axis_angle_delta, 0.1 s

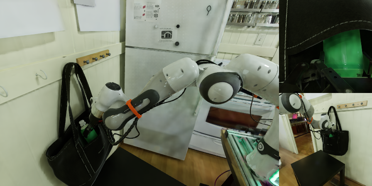R 867 41 -139, 45 4 -89, -6 100 1, 64. Camera 469 537 419, 21 -87 -45, -96 -26 6

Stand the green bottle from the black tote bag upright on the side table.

position: -0.4 0.1 2.2; rotation: -0.15 -0.99 0.00 1.5; gripper: 2.4
